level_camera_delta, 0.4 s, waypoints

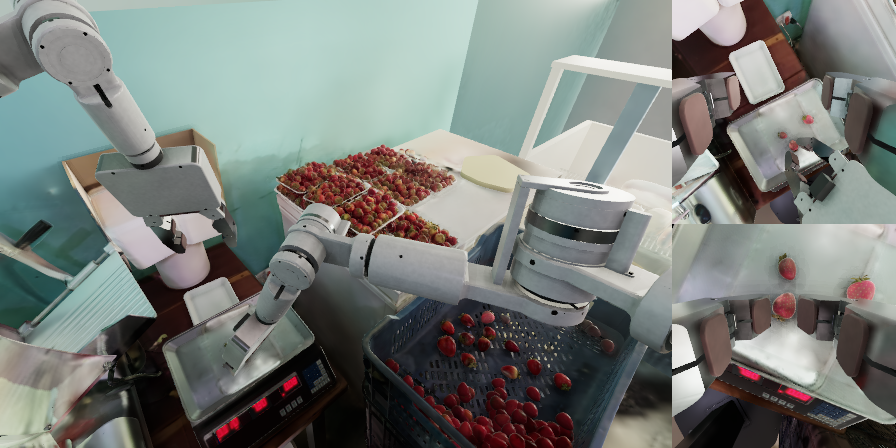R -228 734 416, -37 90 23, 54 0 84, 30. L -297 481 545, -5 93 37, 99 0 13, 102. Base. Camera 874, 0 62 78, 100 1 0

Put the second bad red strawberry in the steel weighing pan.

R501499498500500500515 L500500500500500500498
